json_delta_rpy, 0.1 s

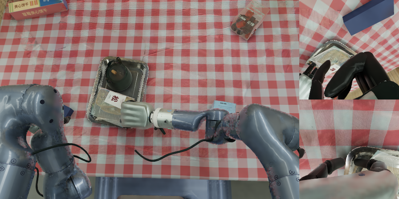R 343 74 14, 16 2 -99, -1 100 2, 17, tips 7 101 108, -10 118 141, -16 91 88, -32 91 75, -50 89 66. L 340 295 144, 42 -26 -87, 76 63 17, 74, tips 13 81 129, 27 142 142, 27 87 81, 43 82 71, 59 85 60. Camera 135 -27 873, 31 7 -95, 3 -100 -6

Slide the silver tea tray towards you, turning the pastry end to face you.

{"right": {"position": {"x": -3.5, "y": -10.1, "z": 0.0}, "rotation": {"roll": 0.2, "pitch": -0.2, "yaw": 1.9}, "grip": 0.10}, "left": {"grip": 0.79}}
